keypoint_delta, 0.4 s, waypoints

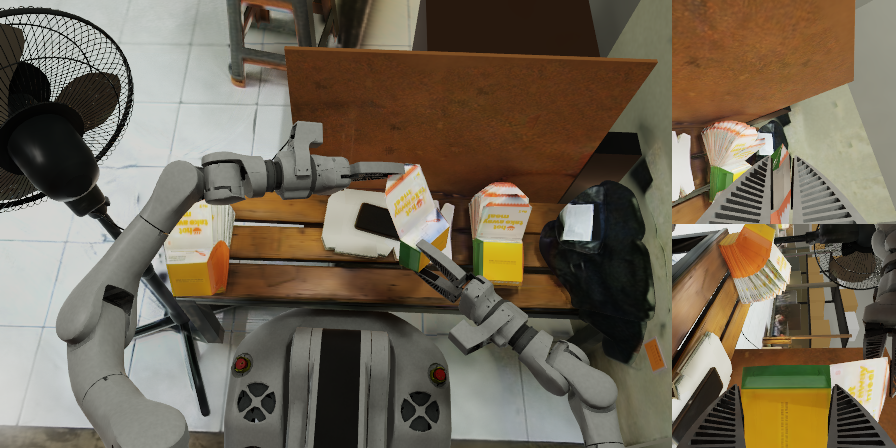R 176 1111 472, -69 13 71, -6 -99 11, 94. L 111 961 594, 92 32 24, 39 -88 -29, 20. Camera 1348, 0 90 45, 100 0 0

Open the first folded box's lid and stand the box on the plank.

R483510509477443514511451477 L455535509502463506519461489
